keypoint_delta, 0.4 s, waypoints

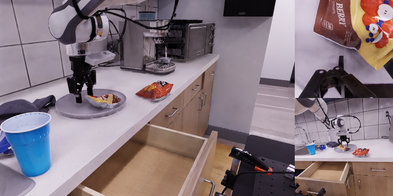R -241 292 748, 0 100 0, -34 0 -94, 68. Camera 317, 0 36 93, 100 0 0

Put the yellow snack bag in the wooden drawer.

R500498498503500504500500496
